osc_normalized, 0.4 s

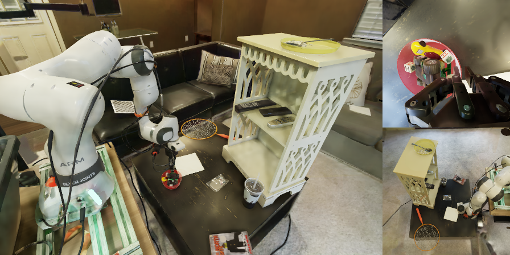R 376 216 40, -13 -21 -97, 50 83 -25, 13. Camera 82 -498 900, 42 70 -58, 85 -52 -1

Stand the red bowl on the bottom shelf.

[0.002, 0.000, 0.003, 0.000, 0.000, 0.000, 0.68]
